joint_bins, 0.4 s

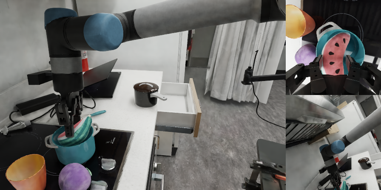R joints -182 -51 64 -97 -79 -29, 730 155 304, -10 19 -98, 43 -88 -21, 48. Camera 375 444 614, 39 -81 -45, -90 -43 0

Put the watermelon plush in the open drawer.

102 108 140 144 151 87 23
